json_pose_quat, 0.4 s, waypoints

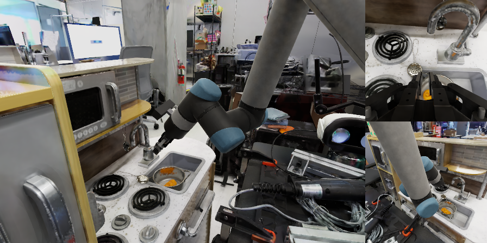R 639 -72 140, 61 -6 -79, 3 -100 9, 12. Camera 291 439 482, 42 -83 -37, -89 -45 0
{"arm": {"position": [0.639, -0.072, 0.140], "rotation": [0.040, 0.946, 0.029, 0.321], "gripper": 0.012}}

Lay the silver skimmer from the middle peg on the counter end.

{"arm": {"position": [0.696, -0.045, 0.028], "rotation": [-0.001, 0.987, 0.008, 0.160], "gripper": 0.064}}
